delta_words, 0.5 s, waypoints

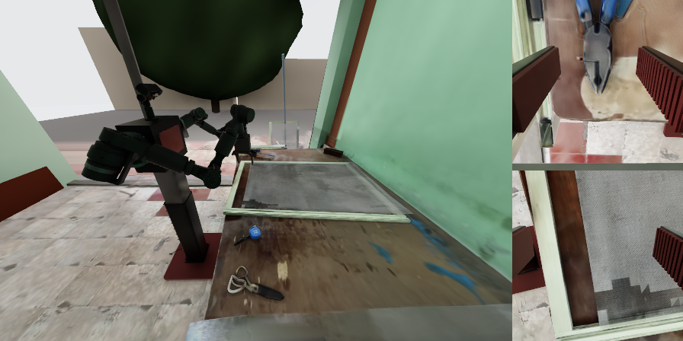R -68 427 848, 8 94 33, 98 0 -22, 86. L -114 602 1649, 8 100 0, 5 0 -100, 60. Camera 674, 0 50 87, 100 0 0

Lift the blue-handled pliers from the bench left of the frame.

R right 0 L right 3 down 50 away 1 ccw 1 close 7
